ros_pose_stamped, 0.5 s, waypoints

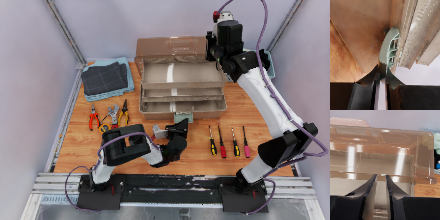R 460 -148 352, 92 11 -39, 13 -99 1, 15. L 274 -64 89, 98 -12 -14, 14 0 99, 8. Camera -114 12 854, 50 2 -86, 2 -100 -2
right_pose: {position: {x: 0.4596, y: -0.1477, z: 0.3521}, orientation: {x: -0.831, y: -0.056, z: -0.553, w: 0.029}}
right_gripper: {position: 0.0150}
left_pose: {position: {x: 0.2743, y: -0.0644, z: 0.0888}, orientation: {x: 0.560, y: 0.506, z: 0.430, w: 0.495}}
left_gripper: {position: 0.0083}

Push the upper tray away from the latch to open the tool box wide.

right_pose: {position: {x: 0.3917, y: -0.1957, z: 0.3322}, orientation: {x: -0.850, y: -0.047, z: -0.523, w: 0.029}}
right_gripper: {position: 0.0292}
left_pose: {position: {x: 0.2752, y: -0.0614, z: 0.0849}, orientation: {x: 0.564, y: 0.506, z: 0.439, w: 0.482}}
left_gripper: {position: 0.0000}
